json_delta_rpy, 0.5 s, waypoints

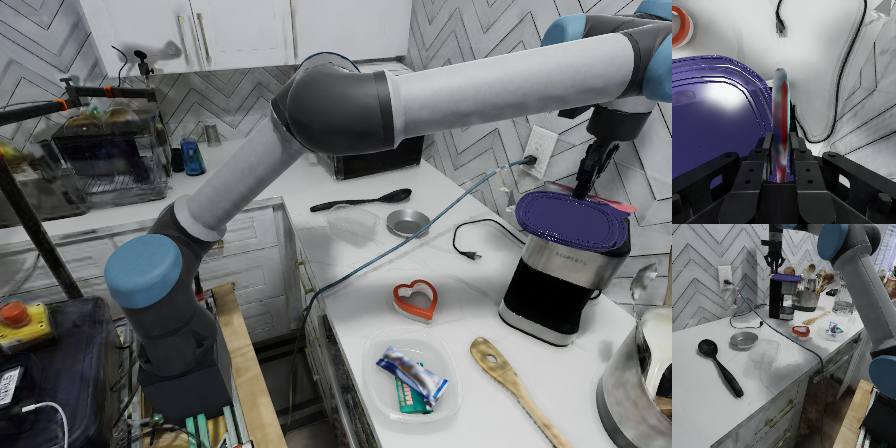R 806 -121 284, 0 1 -100, 92 39 0, 13. Camera 179 -496 603, 26 77 -58, 95 -32 -1

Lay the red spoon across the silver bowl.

{"arm": {"position": {"x": -44.6, "y": 29.0, "z": 29.8}, "rotation": {"roll": 0.0, "pitch": 0.0, "yaw": -0.2}, "grip": 0.01}}
